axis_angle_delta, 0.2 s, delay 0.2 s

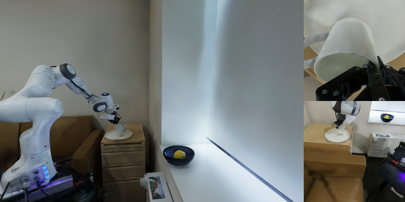R 695 281 311, 41 16 -90, -35 94 1, 8. Camera -199 -850 737, 78 61 -14, 61 -79 0

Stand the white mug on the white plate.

position: 0.3 2.4 -0.8; rotation: -0.31 -0.95 0.09 1.1; gripper: 0.0
